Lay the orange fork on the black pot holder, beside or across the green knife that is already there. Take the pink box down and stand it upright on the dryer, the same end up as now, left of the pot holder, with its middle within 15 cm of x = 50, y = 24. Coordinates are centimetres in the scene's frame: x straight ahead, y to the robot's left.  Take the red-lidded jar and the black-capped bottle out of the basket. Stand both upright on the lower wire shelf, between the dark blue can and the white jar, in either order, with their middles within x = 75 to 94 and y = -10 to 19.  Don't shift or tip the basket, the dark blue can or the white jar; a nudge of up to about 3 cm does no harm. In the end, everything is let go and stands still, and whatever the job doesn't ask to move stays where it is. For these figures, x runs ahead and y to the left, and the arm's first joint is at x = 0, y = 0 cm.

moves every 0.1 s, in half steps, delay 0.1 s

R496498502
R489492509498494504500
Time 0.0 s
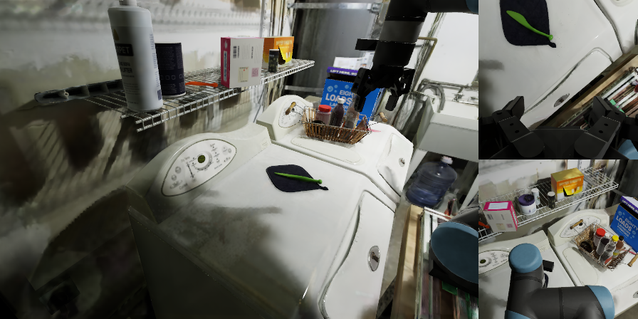C531 R589549392502600499598499519085

R474486519497486506500
R461478529493476513500
R446472539494470515500
R437464550492464519500
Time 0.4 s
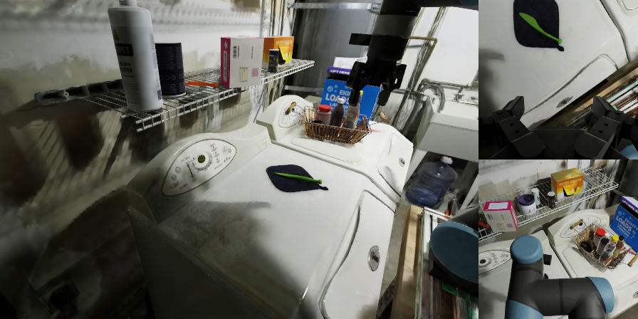C531 R584546396497600497596504529085

R428460559494460521500
R422458570495454527500
R416458576497452529500
R413456585498450532500
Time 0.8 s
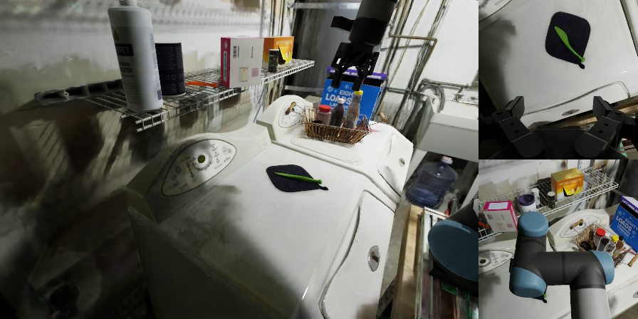C531 R571539407484598491583518552085

R412456589502450532500
R414458593504448536500
R416460594508450535500
R421464596508452537500
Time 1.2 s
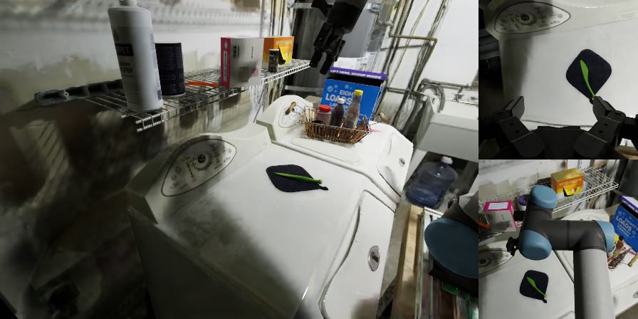C531 R555530423467593485557532576085

R427468595510456535500
R432472593512458535500
R440476586514462533500
R449480577515466528500
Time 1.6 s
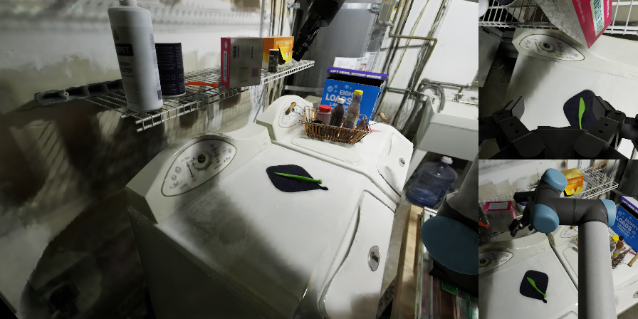C531 R541524440452585480525535590085

R460484567513472525500
R468488556511478521500
R477494543508484515500
R485498526505492509500
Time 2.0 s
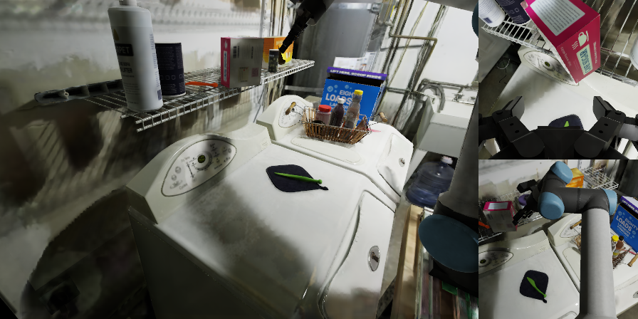C531 R534521451443579478506530595085

R495502513
R500502504
R502504502
hold
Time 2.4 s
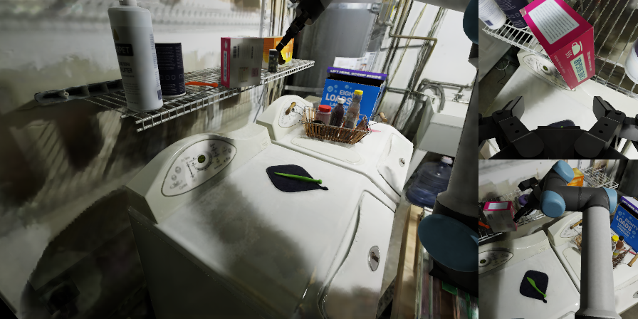C531 R533520454441578478501528596085

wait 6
R496500502502496500500
R489500509506486503500
R480498518513474505500
R471498526519462508500
R463498528523456509500
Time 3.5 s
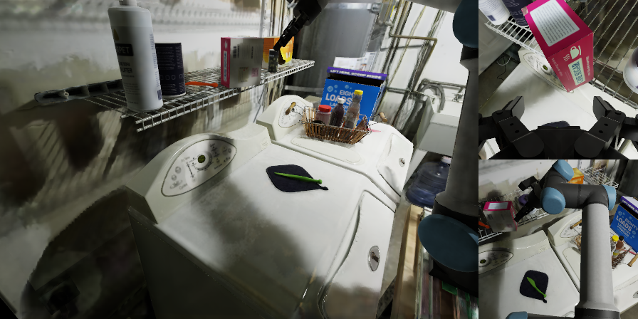C531 R531521457441577476491523597085

R461502529524452513500
R461504525524452513500
R464504520522456514500
R470504516517464510500
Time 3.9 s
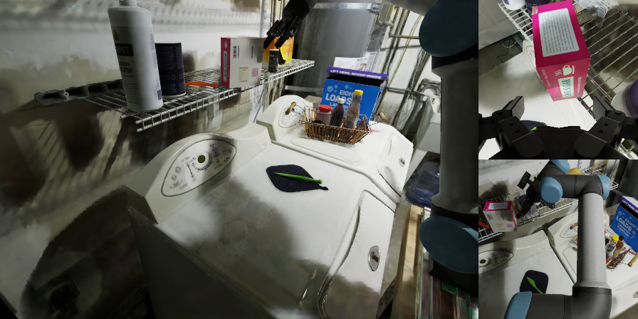C531 R524521462443577470462508592085

R479502509511478507500
R488500501504490504500
R496500498
R498498498
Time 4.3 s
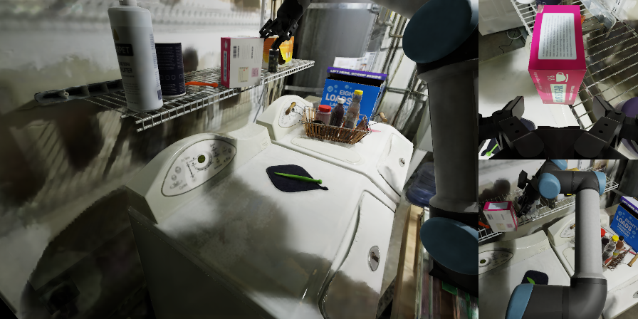C531 R521522464444576468450500587085

hold
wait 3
R489500493
R478502486
R470502481
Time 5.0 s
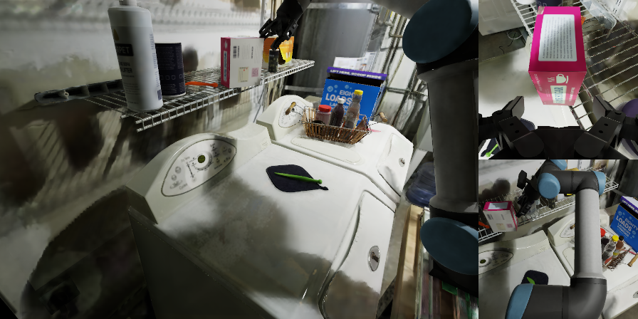C531 R520522463444576468450500587085

R470502481
R478502486
R478504486
R476504487500502500500
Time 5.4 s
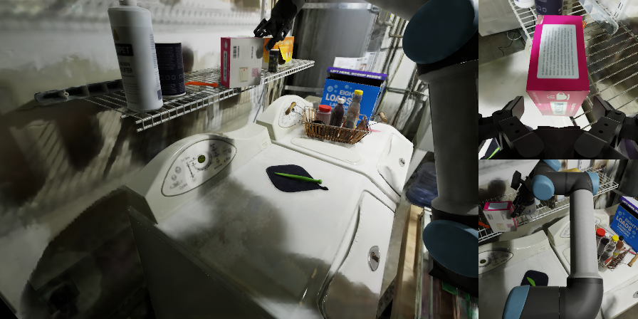C531 R516522461444576468450500587085

R472502483
R474502485
R478500484
R485500490
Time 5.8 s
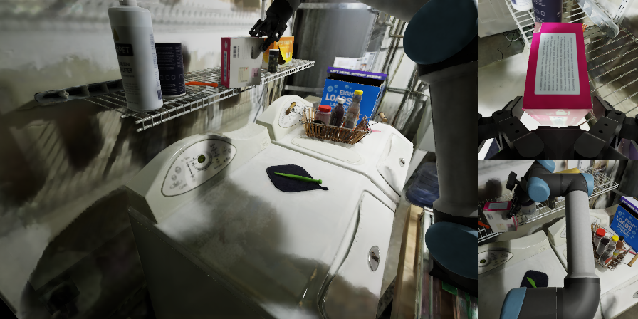C531 R511523458444577468451500587085

R487500491
R487500491
R487500491
R489500493
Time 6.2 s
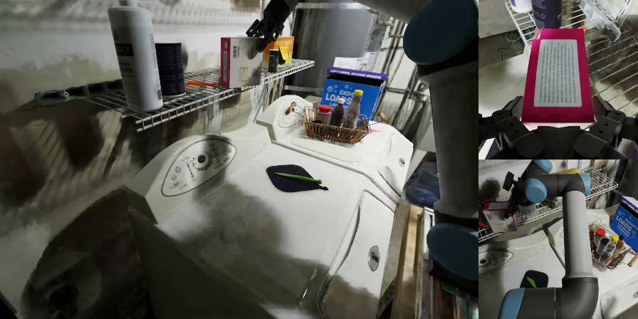C531 R509523457444577468451500587085

R493500495
R494500497
R498500498500502500460
R498500498502502500460
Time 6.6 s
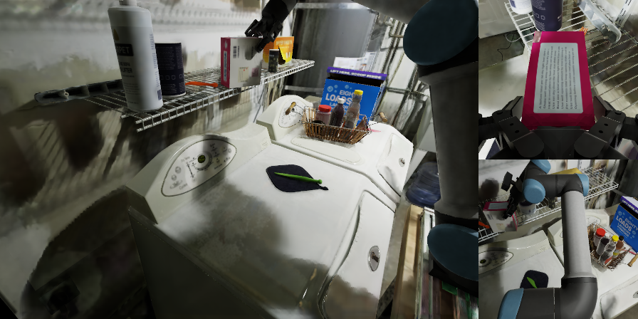C531 R508523456444577468451500587084

R500500498502500500460
R500498498500500500460
R500498498500500500460
R500498498500500500460
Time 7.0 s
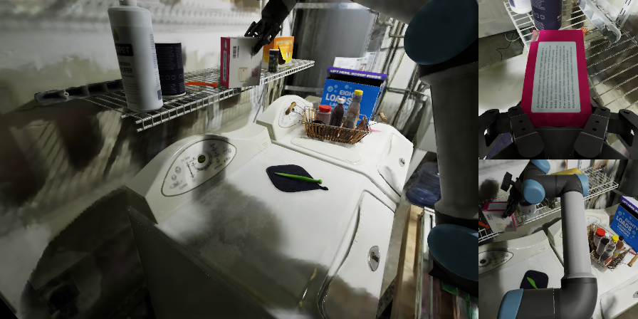C531 R508523456444577469451500587058

R500498500500500500460
R500498500500500500460
hold
hold
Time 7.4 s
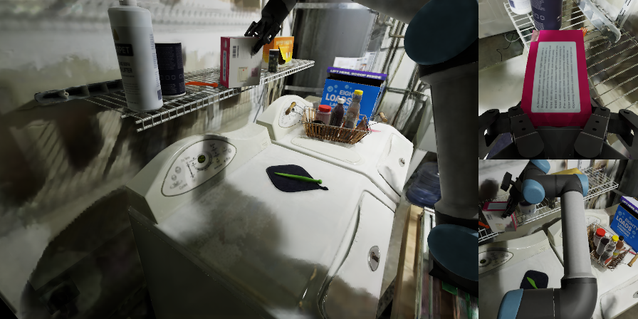C531 R508523456444577469451500587058

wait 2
R505490495
R509480493
R513470490
R513468492
R511474495
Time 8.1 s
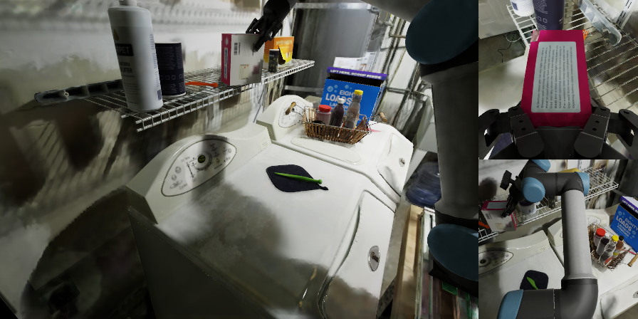C531 R509520455444577469451500587058

R508484497
R504492500
R502494500
R502496500
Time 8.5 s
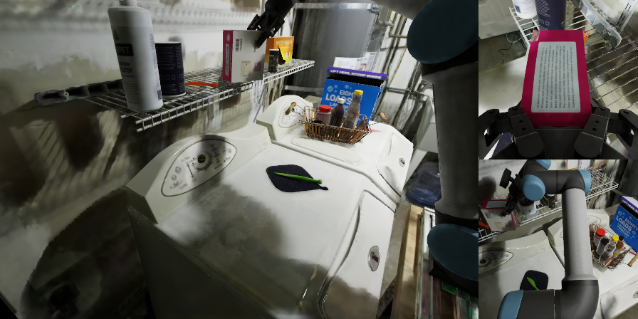C531 R510518454444577469451500587058

R502496500
R502496500
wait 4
R509498493
R531494470502502498490
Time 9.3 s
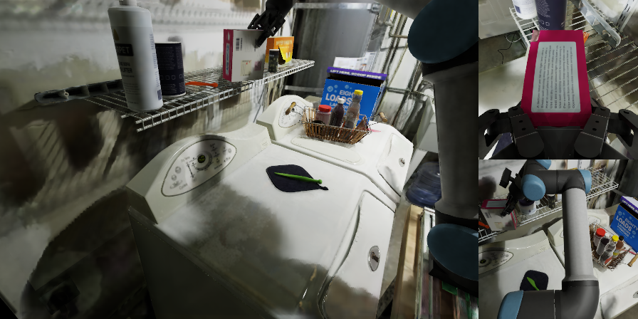C531 R510517454444577469451500587058

R556492441
R571494419504502498490
R571500419
R551504440
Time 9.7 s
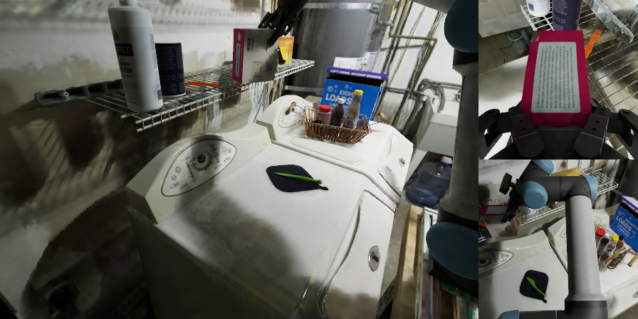C531 R520516444444578471452499588058

R525506471
R505504493
hold
hold
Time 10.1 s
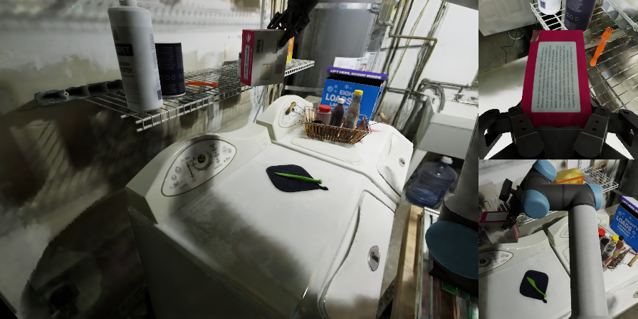C531 R525516438444578471452499588058

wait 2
R498510496
R488532487
R474564471500494500490
R462598450500488500490
R457626428498484500490
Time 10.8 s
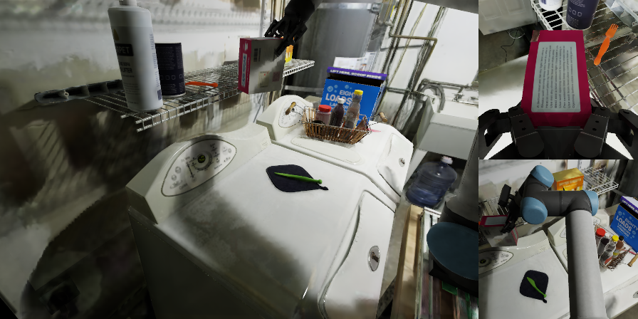C531 R522524435445578470451499587058

R457646406498482500490
R463660388498480500490
R471668369498478502490
R485670355498480502490
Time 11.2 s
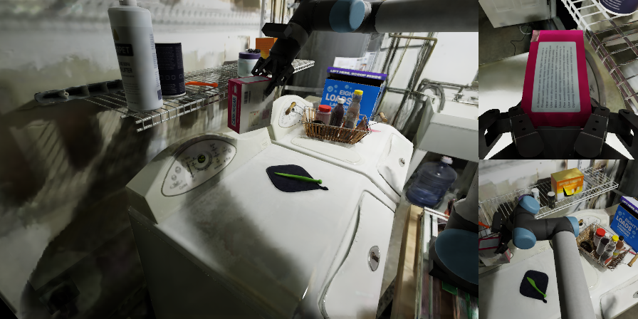C531 R515551418449578463441499581058

R498662347498480500490
R511648350498480500490
R520630359498482500490
R526606376498486502490
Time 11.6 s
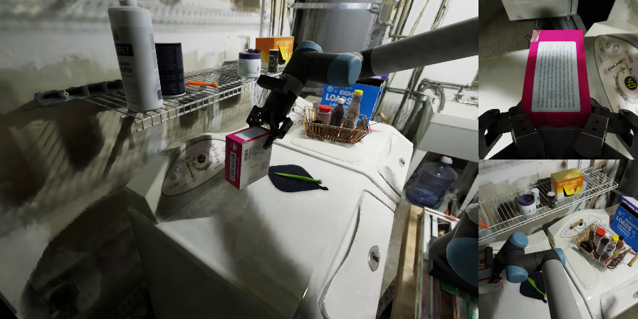C531 R515580392454577456432500573058

R525578402500490500490
R517546436500492500490
R507518471
R501504490
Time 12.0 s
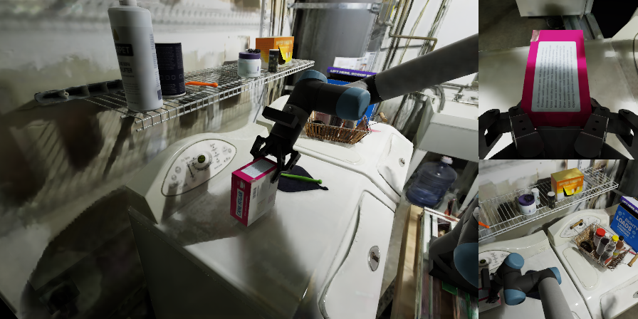C531 R519593377456577454427500569058

R498500496
R498500496
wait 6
R498512496
R495522495
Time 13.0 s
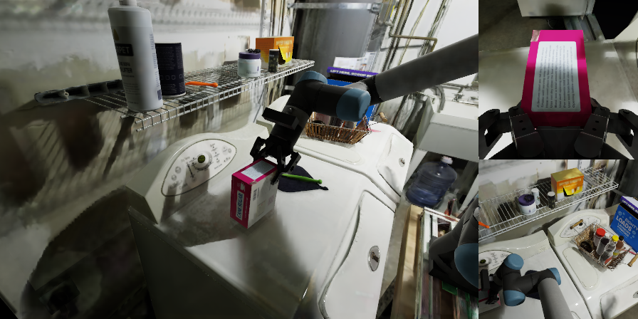C531 R519593376456577453427500568058

R495526495
R498520496
R500518496
R500514496
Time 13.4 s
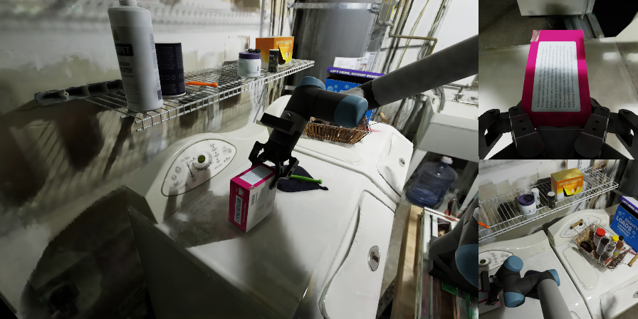C531 R518597375456577453427500568058

R500512496
R500508496
R502506498
R502504498
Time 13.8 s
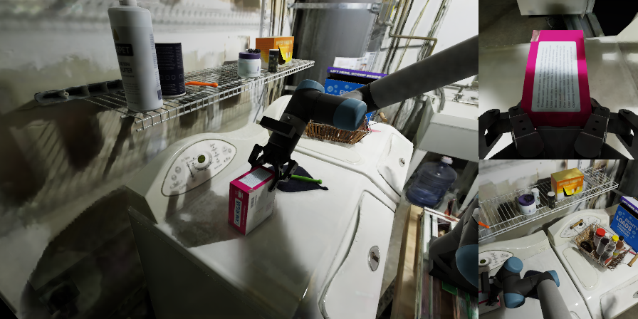C531 R518599375456577453427500568058

hold
R502502498498500500527
R502502500498500500527
R500502500498500500527
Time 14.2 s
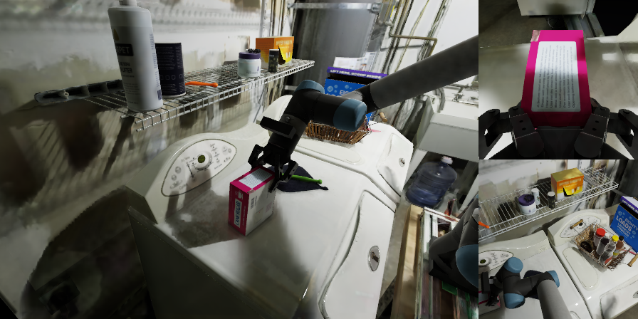C531 R518599374456577453427500568061

R500502502500502500521
R500502500500502500507
hold
hold
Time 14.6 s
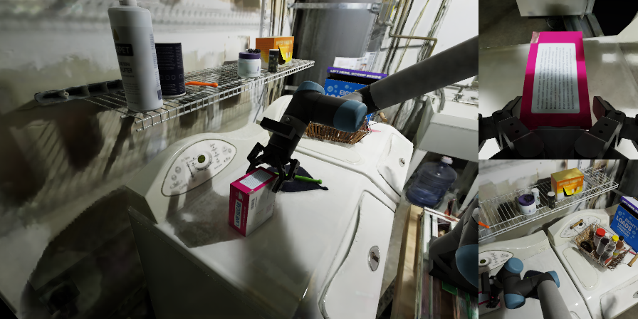C531 R518599374456576453427500569085

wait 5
R505490507
R512480513
R514474516
R514472516
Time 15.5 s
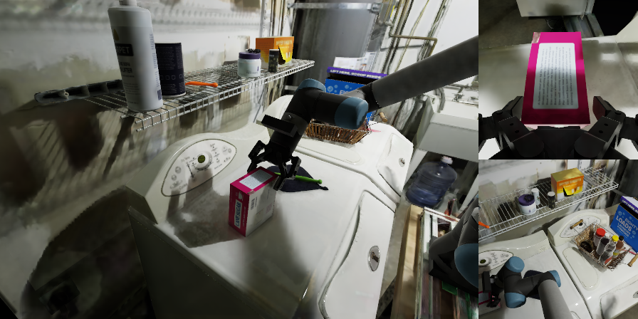C531 R519597376456576453427500569085

R512476515
R514476514
R514476514
R514472516
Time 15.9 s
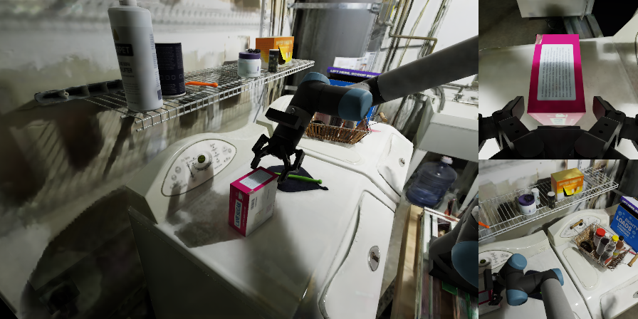C531 R522593378456576453427501569085

R514472518
R512476517
R507486511
R502494504
